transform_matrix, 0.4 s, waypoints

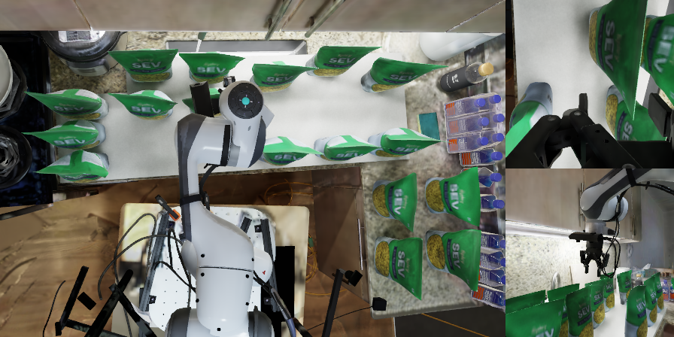R 424 -3 373, 15 -3 -99, 97 18 14, 61. Camera 225 128 1520, 3 -17 -99, 0 -99 17
matrix: -0.177 0.973 0.146 0.424 0.983 0.183 -0.028 -0.003 -0.054 0.138 -0.989 0.373; gripper: 0.061

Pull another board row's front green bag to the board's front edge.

matrix: -0.175 0.976 0.127 0.445 0.984 0.178 -0.010 0.032 -0.033 0.123 -0.992 0.369; gripper: 0.062
